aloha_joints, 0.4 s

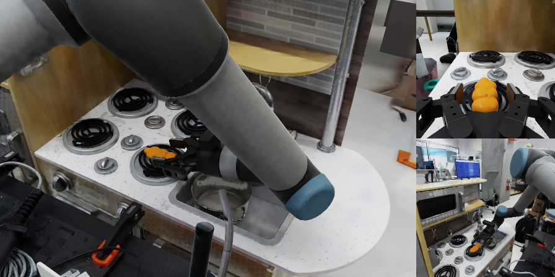R joints -212 -24 80 -82 -37 -159, 613 10 49, -5 96 -26, 100 5 0, 62. Camera 21 -460 701, 66 40 -63, 52 -85 0
[-3.694, -0.421, 1.392, -1.424, -0.650, -2.775, 0.73]

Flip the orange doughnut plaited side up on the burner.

[-3.684, -0.412, 1.396, -1.436, -0.635, -2.771, 0.73]
